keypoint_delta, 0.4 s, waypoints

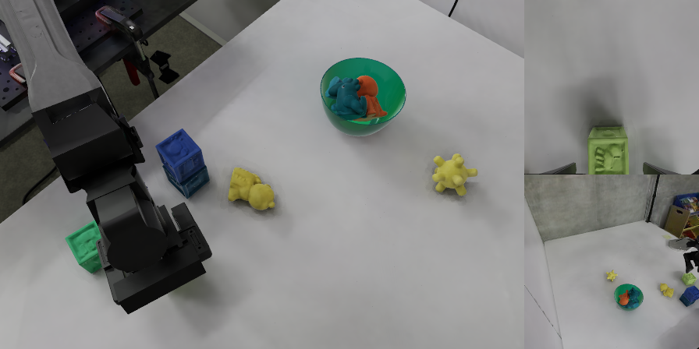R -148 607 187, 18 93 -31, -87 0 -49, 74. Camera 701, 0 89 46, 100 0 0

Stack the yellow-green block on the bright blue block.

R501563501491505511502504510
